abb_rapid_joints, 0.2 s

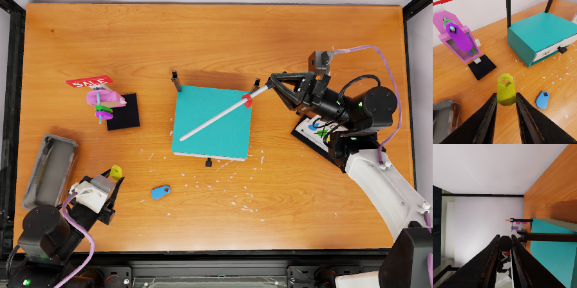R joints 2 115 64 50 -63 90, 474 -134 215, 41 91 0, -1 0 -100, 15. L joints -8 49 20 -9 16 19, 269 226 116, 72 -37 -59, -51 -86 -8, 27. Camera 298 -3 755, 8 -2 -100, 0 -100 2
T_ROB_R: MoveAbsJ [2.3,114.6,63.6,50.4,-63.1,90.2], vmax, fine, tool0;
T_ROB_R: g_MoveTo 14.5;
T_ROB_L: MoveAbsJ [-7.9,49.3,20.0,-8.8,15.7,18.6], vmax, fine, tool0;
T_ROB_L: g_MoveTo 27.4;

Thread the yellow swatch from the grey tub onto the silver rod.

T_ROB_R: g_MoveTo 0.0;
T_ROB_L: MoveAbsJ [-14.1,65.9,16.7,29.0,28.9,8.7], vmax, fine, tool0;
T_ROB_L: g_MoveTo 21.1;
